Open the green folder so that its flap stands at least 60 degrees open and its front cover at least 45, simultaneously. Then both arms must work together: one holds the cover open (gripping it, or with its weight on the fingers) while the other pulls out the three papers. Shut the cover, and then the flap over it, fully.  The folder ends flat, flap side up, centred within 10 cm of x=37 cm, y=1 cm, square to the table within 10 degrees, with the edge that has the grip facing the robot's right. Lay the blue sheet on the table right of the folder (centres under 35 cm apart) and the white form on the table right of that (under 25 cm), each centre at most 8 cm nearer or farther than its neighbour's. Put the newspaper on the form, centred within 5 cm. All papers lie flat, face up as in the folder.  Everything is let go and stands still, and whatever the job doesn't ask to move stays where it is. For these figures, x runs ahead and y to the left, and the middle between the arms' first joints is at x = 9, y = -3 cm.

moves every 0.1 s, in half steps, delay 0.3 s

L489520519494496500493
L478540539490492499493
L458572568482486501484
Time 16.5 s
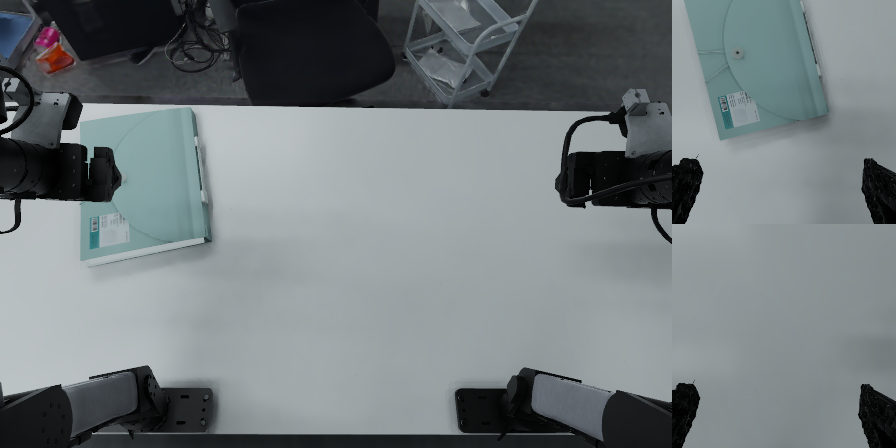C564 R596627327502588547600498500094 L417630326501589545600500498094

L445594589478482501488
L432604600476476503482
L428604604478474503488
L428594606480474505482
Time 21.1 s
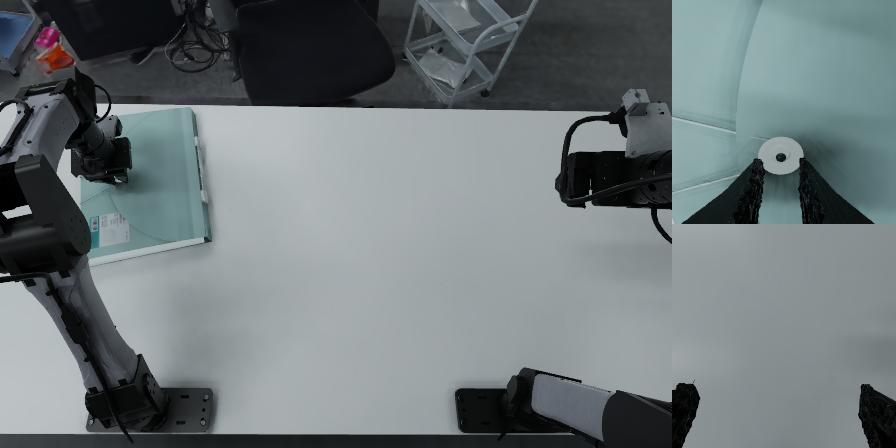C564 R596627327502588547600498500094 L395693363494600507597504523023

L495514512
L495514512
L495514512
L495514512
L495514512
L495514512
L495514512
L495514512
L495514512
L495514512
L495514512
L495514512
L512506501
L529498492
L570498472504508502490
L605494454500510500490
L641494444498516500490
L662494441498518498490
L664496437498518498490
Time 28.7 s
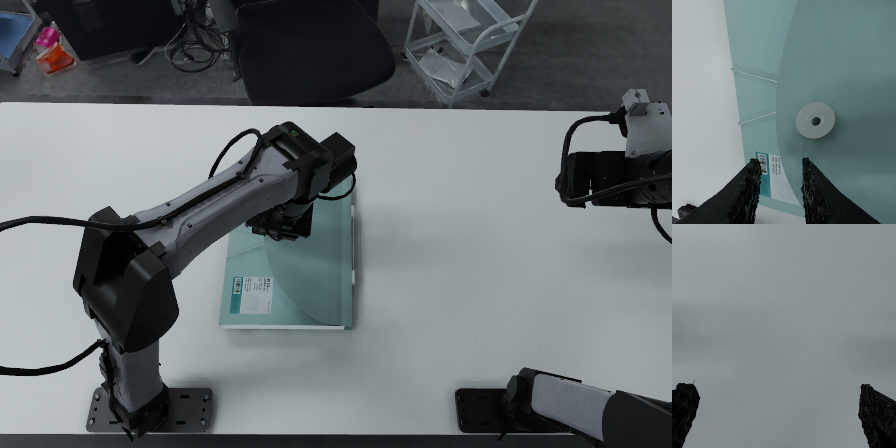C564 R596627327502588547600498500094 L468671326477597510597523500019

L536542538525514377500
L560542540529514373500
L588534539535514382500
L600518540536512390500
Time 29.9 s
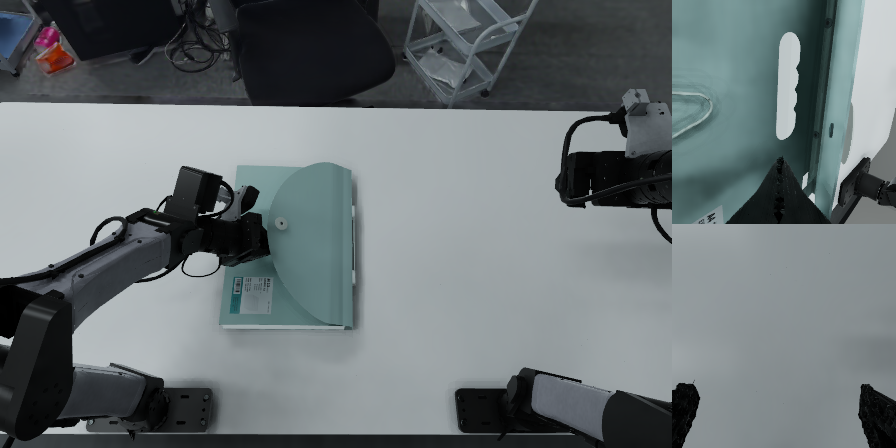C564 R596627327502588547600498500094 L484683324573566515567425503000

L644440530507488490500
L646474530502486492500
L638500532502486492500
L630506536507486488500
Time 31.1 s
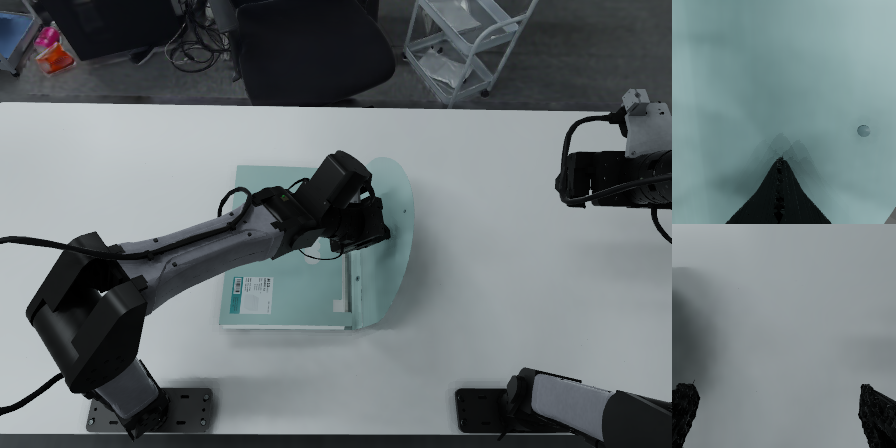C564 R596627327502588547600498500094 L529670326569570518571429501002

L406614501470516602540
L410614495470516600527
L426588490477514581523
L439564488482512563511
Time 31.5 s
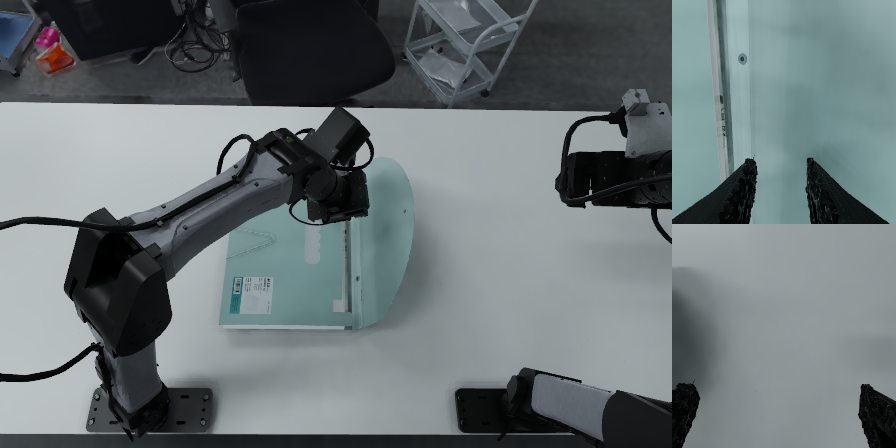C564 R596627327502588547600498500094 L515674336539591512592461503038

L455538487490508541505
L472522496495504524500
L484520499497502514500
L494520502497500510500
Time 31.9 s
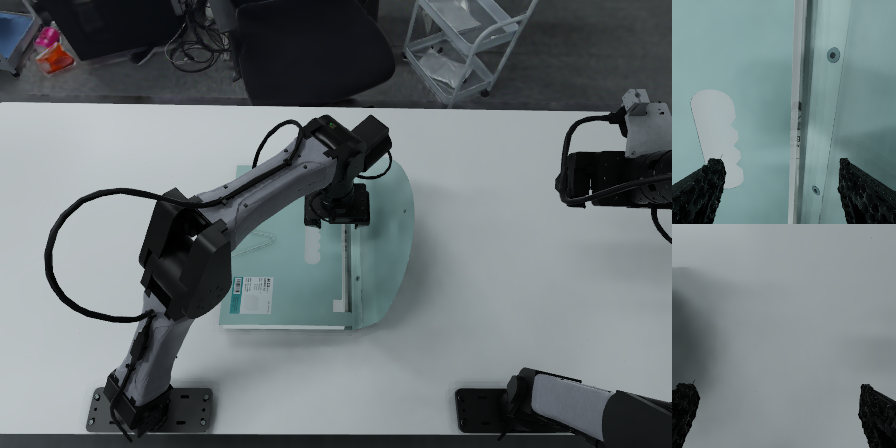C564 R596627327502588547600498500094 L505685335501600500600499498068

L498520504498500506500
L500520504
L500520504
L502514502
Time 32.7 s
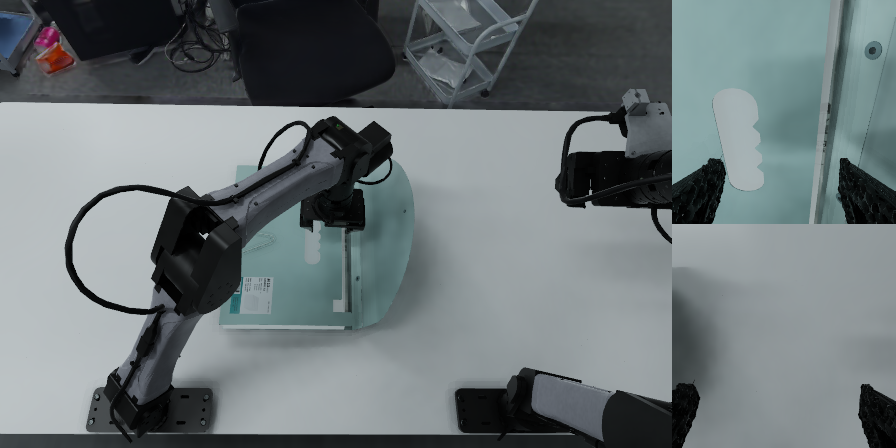C564 R596627327502588547600498500094 L503688335495600498600505498068

hold
L504516508
L505534512
L507548514
L507556516
L505554512
L500554508
L500542504
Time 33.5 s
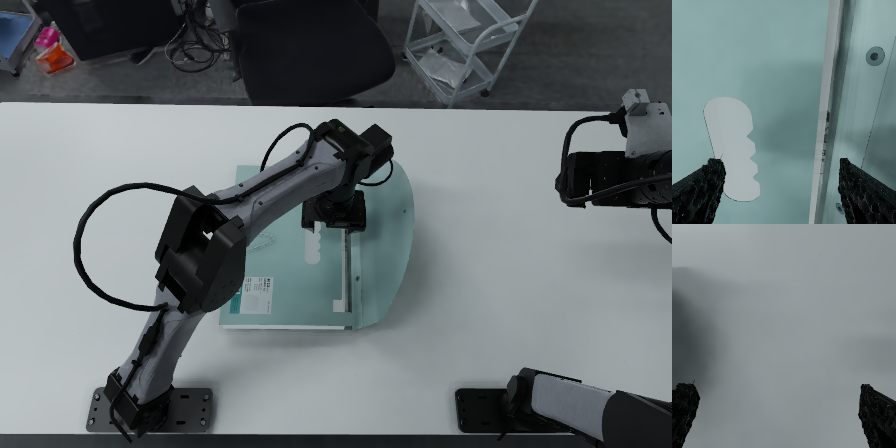C564 R596627327502588547600498500094 L503691336495600498600505498068

L498532504
L498524502
L496522502
L496522500500500502490
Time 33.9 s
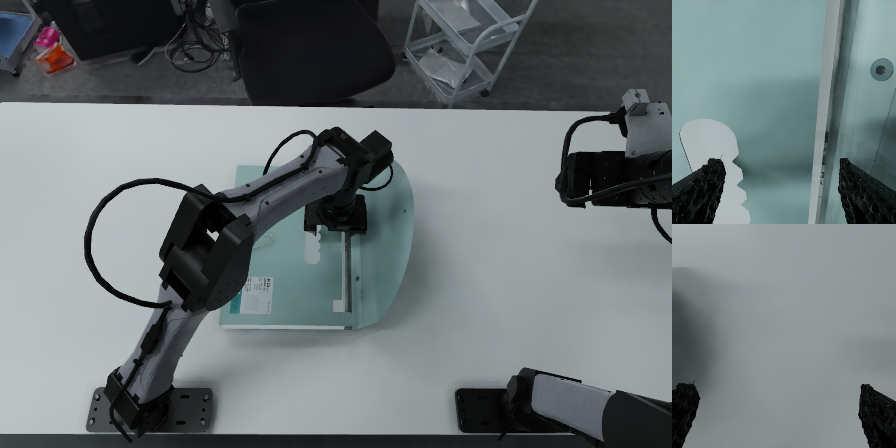C564 R596627327502588547600498500094 L504695336495600499600505497068

L496520500500500502490
L496518500500500502495
L498512500
L500506500
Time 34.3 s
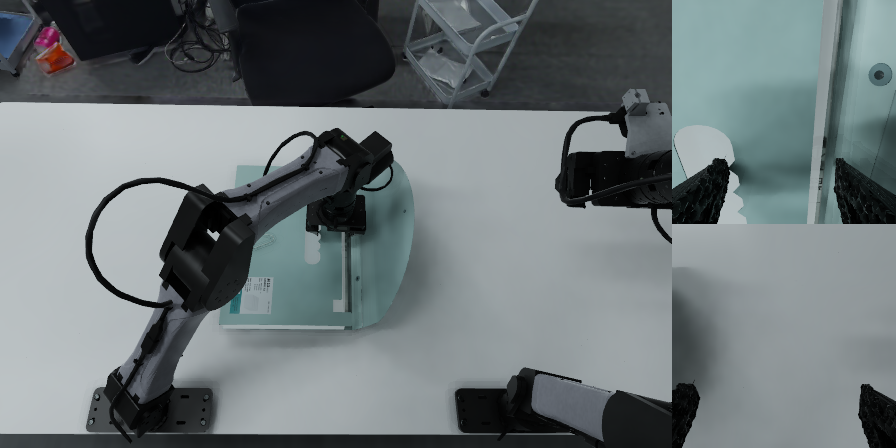C564 R596627327502588547600498500094 L504696337495600499600505497058

L500502500
L500502500500500500492
L500502500500500500492
hold
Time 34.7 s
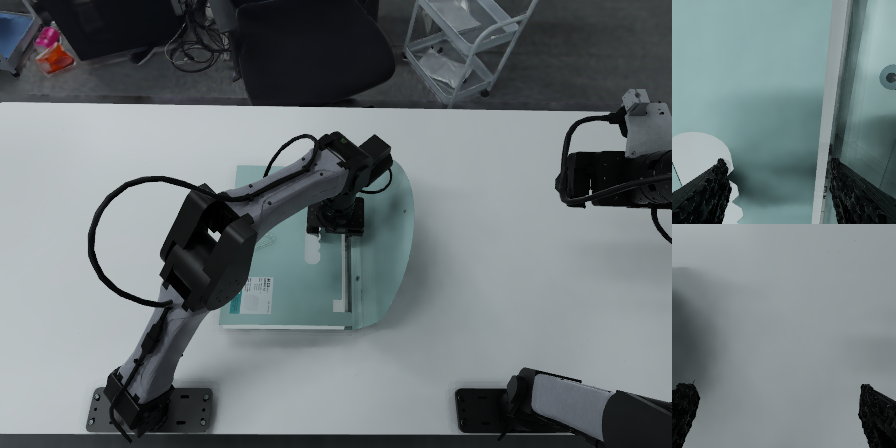C564 R596627327502588547600498500094 L504698337495600499600505497058

hold
hold
hold
L502502498498500498460
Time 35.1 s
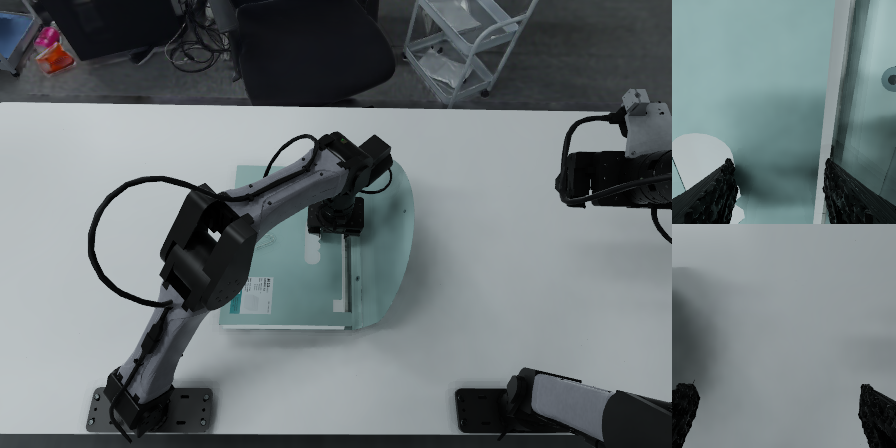C564 R596627327502588547600498500094 L504698337494600500600506497051

L502502498498500498460
L502502498498500498460
L502502498498500498460
L502502498498500498460
hold
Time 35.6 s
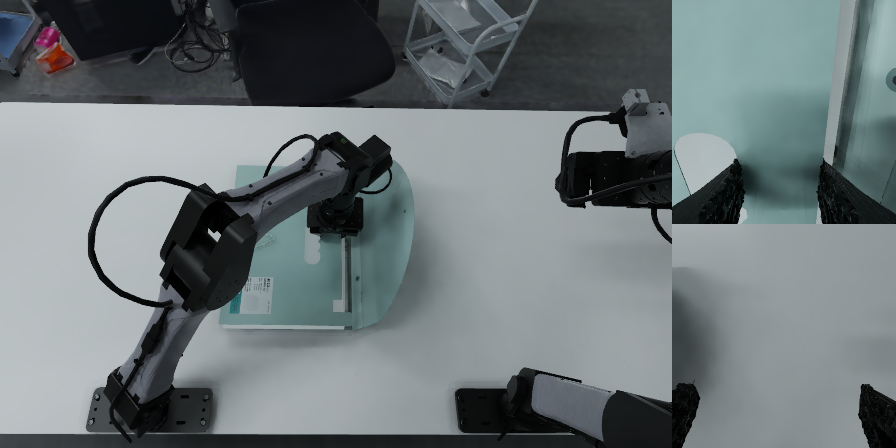C564 R596627327502588547600498500094 L503698337494600500600506497043

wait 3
R476504503495506514490 L498484500499500488490
R452508507491510525490 L496466500497500480490
R411514513481520549476 L490438501496500464490
R377516515474526569481 L490410505497500448490
R357514514469534580472 L488388507498498434490
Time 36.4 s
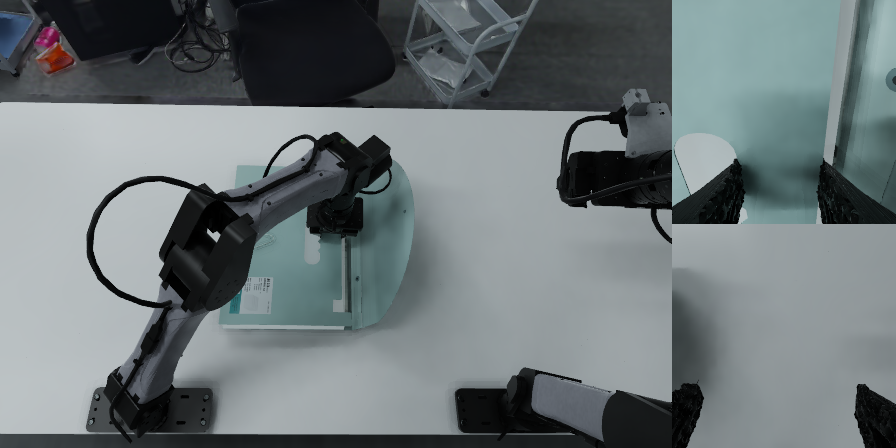C564 R595628327501589546600500498087 L503698337494600500600506497043

R349512509465538586480 L488378505498500428490
R345508507465540590472 L488380503500502428490
R345506509463542590481 L484386501500502430490
R337510513470518568490 L476392499498504432490
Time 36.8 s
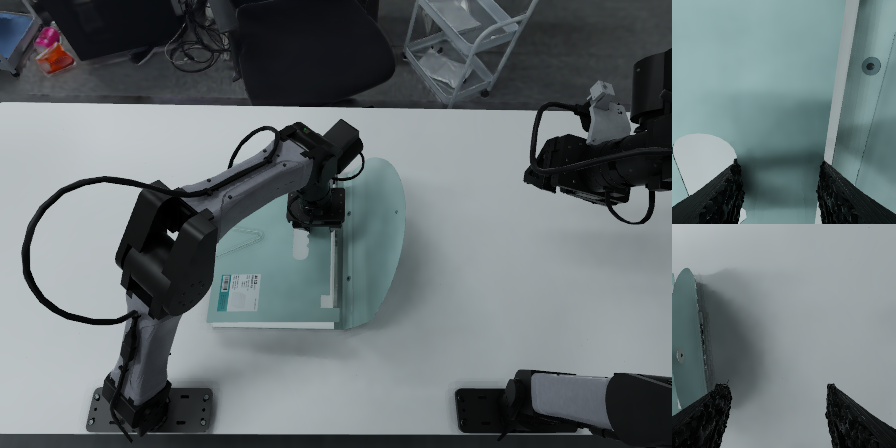C564 R576632331477590536594531484048 L497688337516599498599484499042

R327504520481496547500 L470398498498502430490
R322500522492476530500 L464404498498504430490
R326502522497470520500 L458408496500504430490
R332494524501468516500 L454416495500504432490
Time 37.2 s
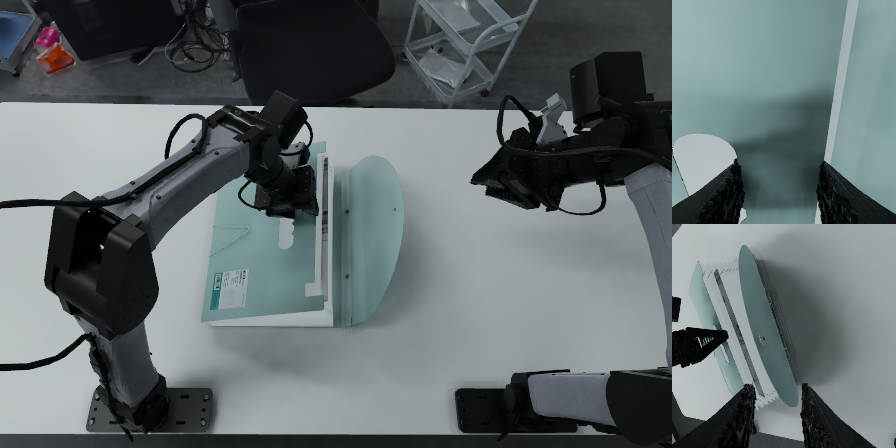C564 R552635331452584525578555469029 L491675338545589498589455500042

R332484524505466514500 L450424495500504432490
R333486520505464514500 L452434495498506438490
R333492516503462512500 L452444491499506442490
R355512510501472510500 L467456488499508454490
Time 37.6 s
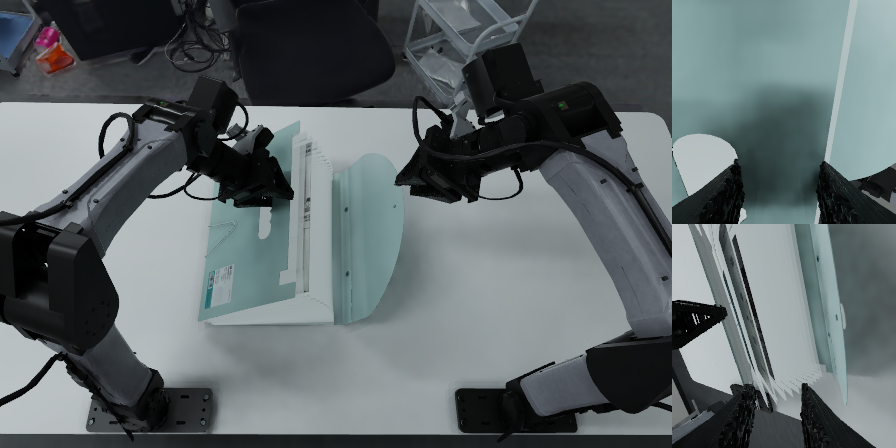C564 R529638332445582513580557480029 L482665339567574499574433501042

R376530505499480510500 L481466487498508464490
R414538499498490508500 L497476488497508476490
R436530506500496508500 L507482488499508482490
R457516510502498508500 L512486493499506486490
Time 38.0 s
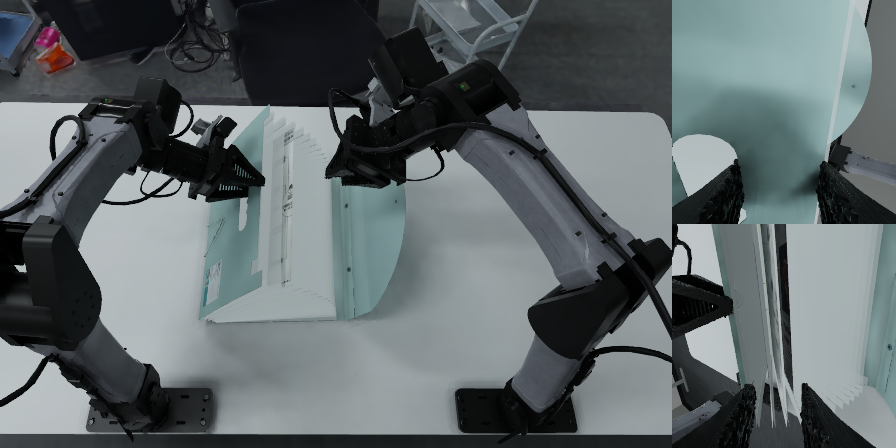C564 R504640335441580504580559497029 L473658340583555500555417502042

R472514506 L514486493499506488490
R480514503 L514486493499506490490
R484516501 L514486493499506490490
R484516499 L514486493499506490490
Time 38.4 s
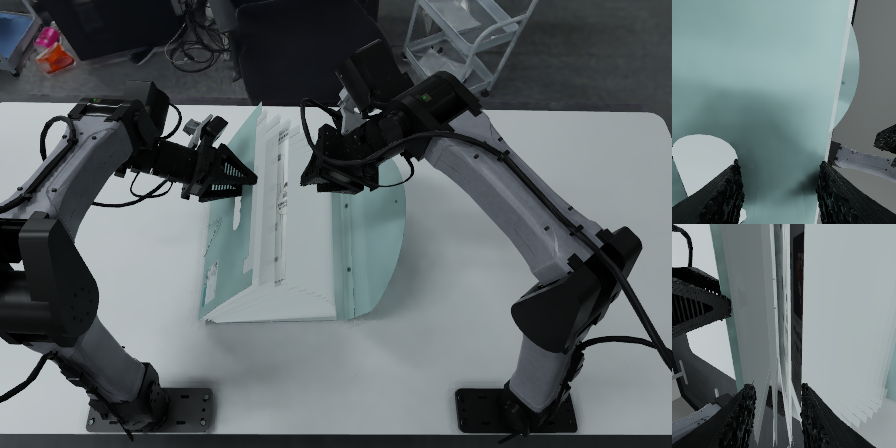C564 R496643335439579503579561500029 L471657340586551500551414501042

R484518499 L514486493499506490490
R486516497 L514486493499506490490
R490510497 L514486493499506490490
R494500498 L514486493499506490490
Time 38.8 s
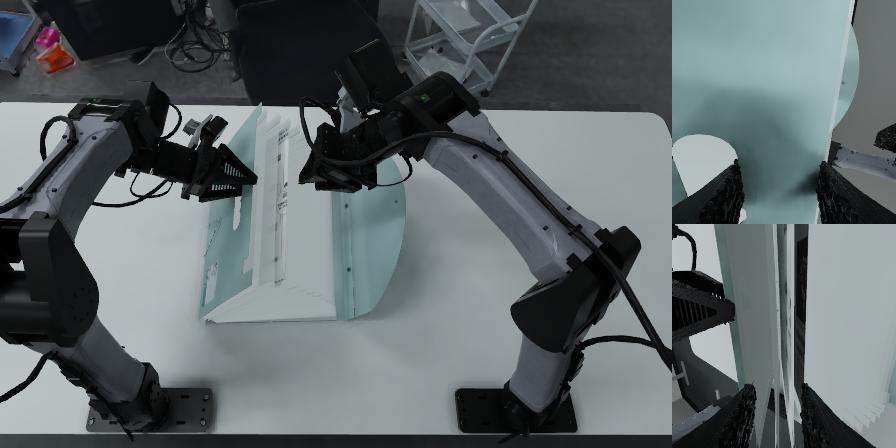C564 R495643336438579503579562500029 L471657340586551500551414501042

R498496498 L514486493499506490490
R500496498 L514488493499506490490
L514486493499506490490
L514486493499506490490
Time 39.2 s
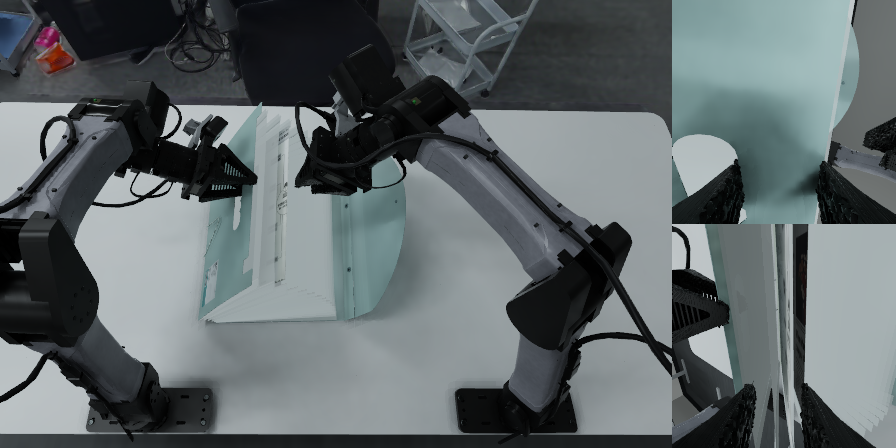C564 R494645335438579502579562499029 L471657340586551500551414501042

L514486493499506490490
R498514506500498502500 L514486493499506490490
R495528510500496504500 L514486493499506490490
R491544516500494506500 L514486493499506490490
R491550523502492508500 L514486493499506490490
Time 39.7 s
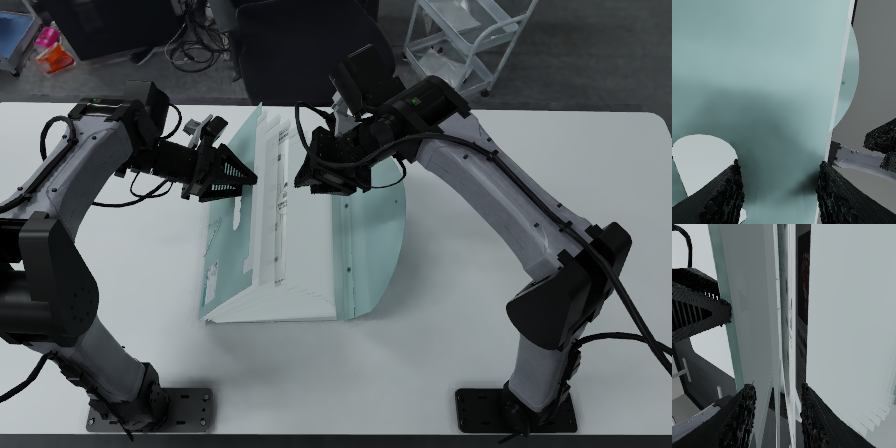C564 R494645335438578501578562499029 L471657340586551500551414501042

R481550525504492508500 L514486493499506490490
R475550525506492508500 L514486493499506490490
R473542520506494506500 L514486493499506490490
R471534516508496506500 L514486493499506490490
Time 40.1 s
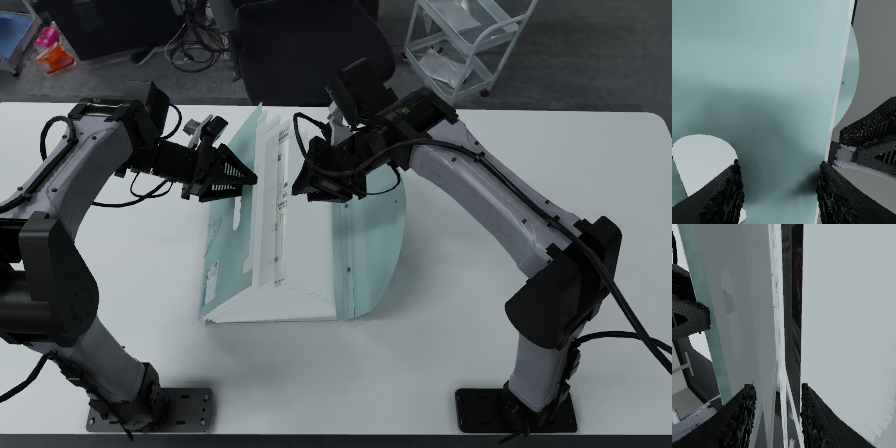C564 R492652335436577498577564499029 L471657340586551500551414501042

R469530514508498504500 L514486493499506490490
R465530508506498504500 L514486493499506490490
R468528504 L514486493499506490490
R474528504 L514486493499506490490
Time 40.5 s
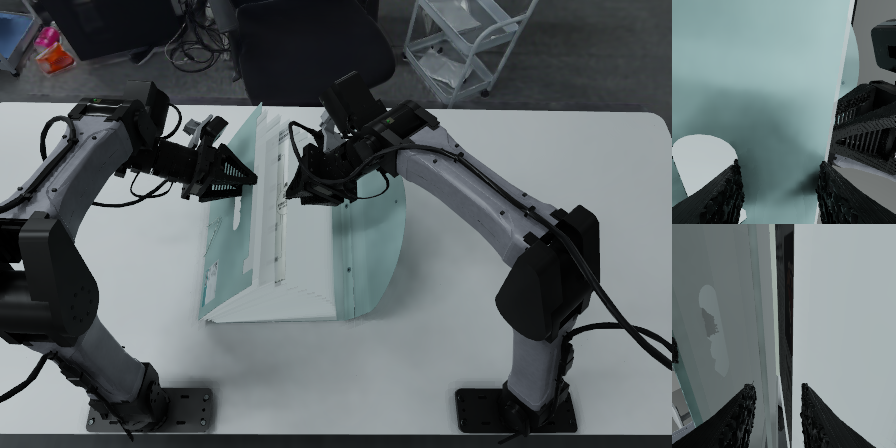C564 R489659338435576497576565501029 L471657340586551500551414501042

R482518507 L514486493499506490490
R487508509 L514486493499506490490
R490500507 L514486493499506490490
R488494507 L514486493499506490490
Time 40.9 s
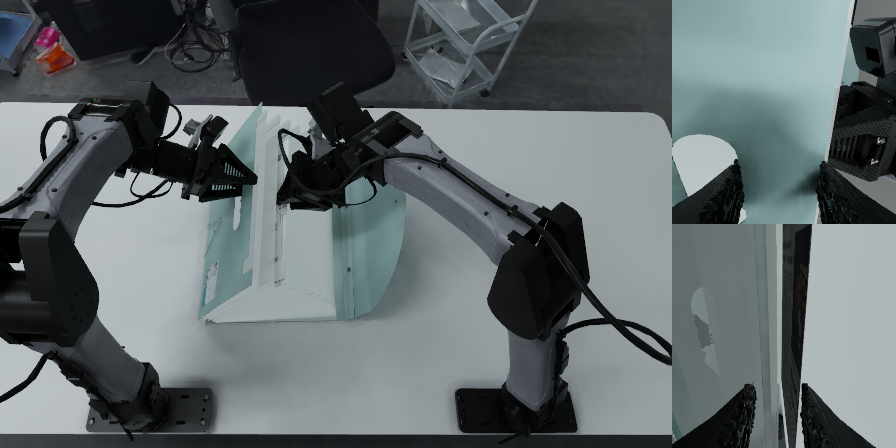C564 R484663337433574497574567503029 L471657340586551500551414501042

R489490509 L514486493499506490490
R491488512 L514486493499506490490
R495488512 L514486493499506490490
R497490512 L514486493499506490490
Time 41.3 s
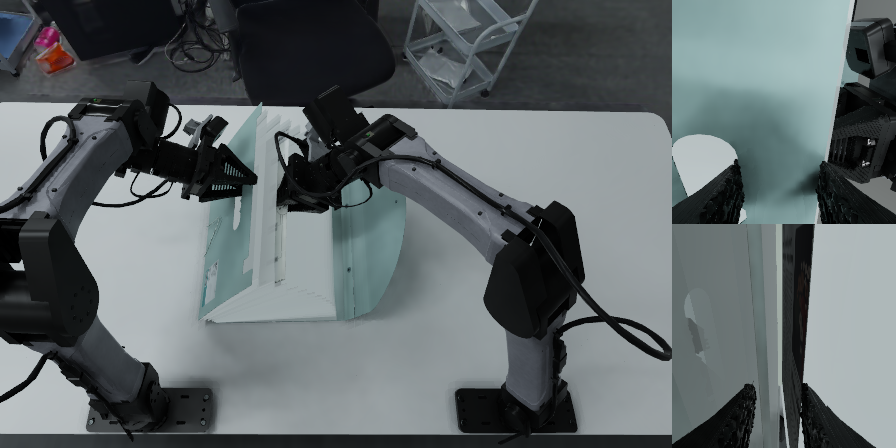C564 R483664337434575496575567502029 L471657340586551500551414501042

R497490510 L514486493499506490490
R500492508 L514486493499506490490
R502498506 L514486493499506490490
R504502502 L514486493499506490490
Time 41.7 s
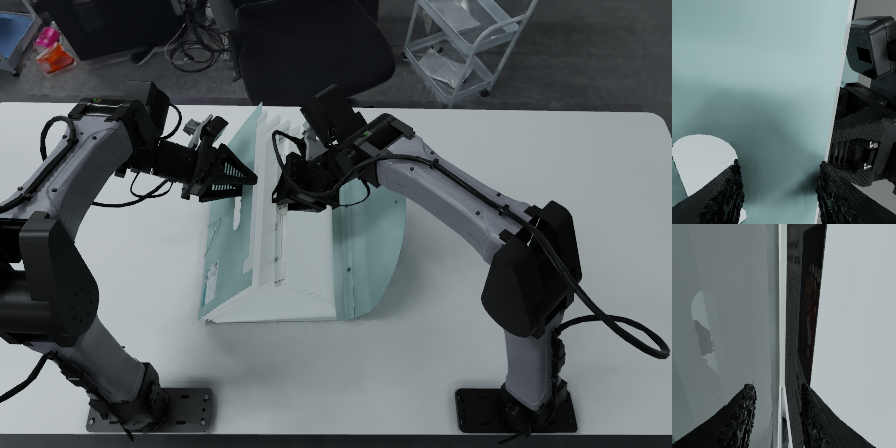C564 R481663338433574497574567503029 L471657340586551500551414501042

R504506500 L514486493499506490490
R504506498 L514486493499506490490
R504506496 L514486493499506490490
R502504496 L514486493499506490490
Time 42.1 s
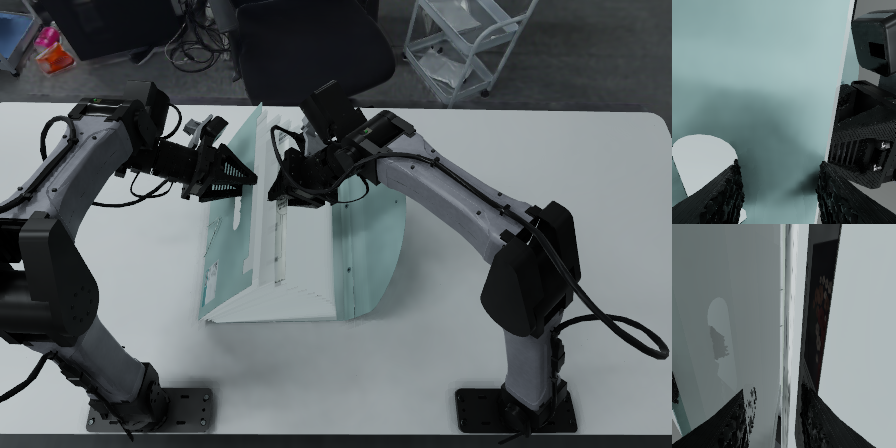C564 R481662339433574499574567504029 L471657340586551500551414501042

L514486493499506490490
L514486493499506490490
L514486493499506490490
R498498500500500500495 L514486493499506490490
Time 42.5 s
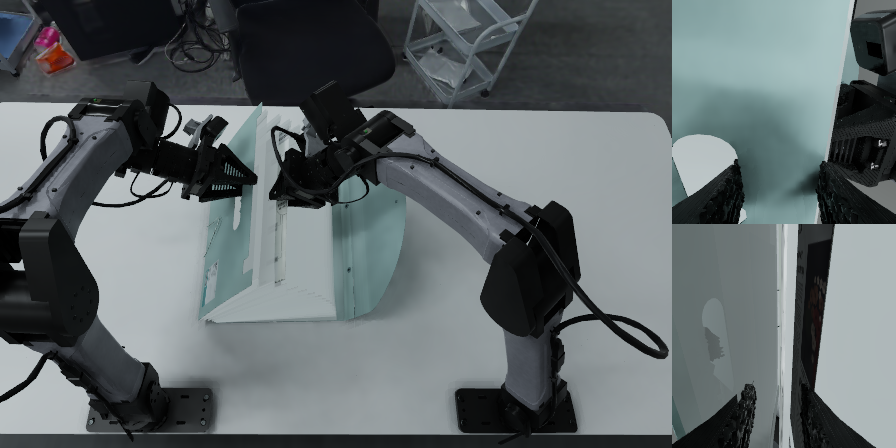C564 R482663339434575499575567503029 L471657340586551500551414501042

R494494500500500500495 L514486493499506490490
R494494500500500500494 L514488493499506490490
R496494500500500500494 L514488493499506490490
R498496500500500500494 L514486493499506490490
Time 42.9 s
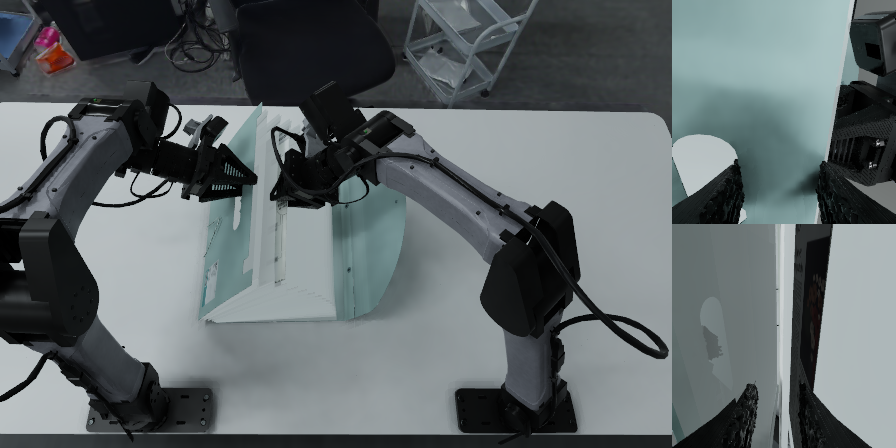C564 R482663338434575498575566503026 L471657340586551500551414501042

R500496502500500500494 L514486493499506490490
R498496502500500500494 L514486493499506490490
R498496504502500500494 L514488493499506490490
R500498502502500500495 L514486493499506490490
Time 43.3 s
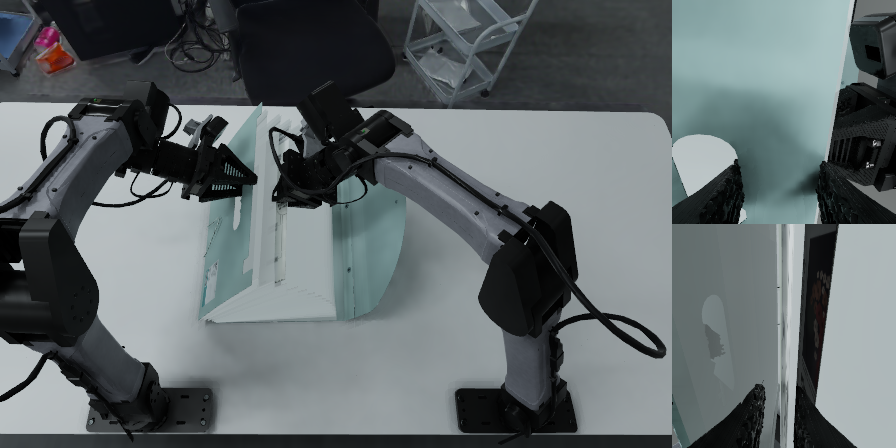C564 R481663338434575498575566503016 L471657340586551500551414501042

R500498502500500500495 L514488493499506490490
R500498500500500500495 L514486493499506490490
R500498500500500500495 L514486493499506490490
L514486493499506490490
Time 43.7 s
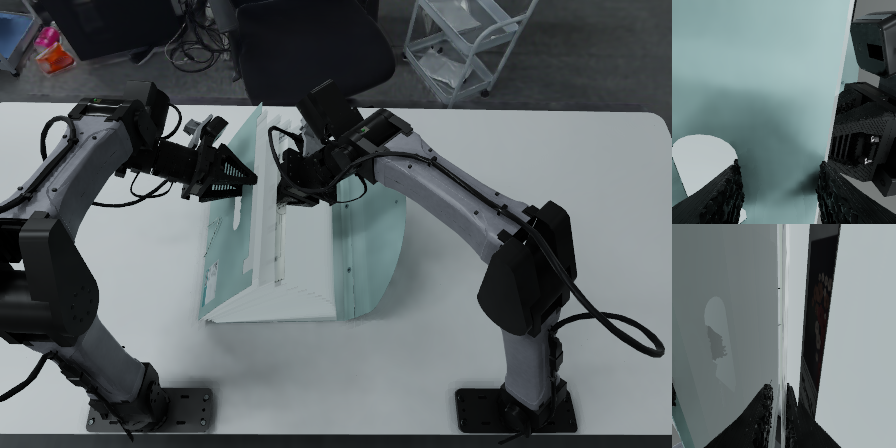C564 R481662338434575498575566503006 L471657340586551500551414501042

L514486493499506490490
L514486493499506490490
L514488493499506490490
R510486501500500498507 L514486493499506490490
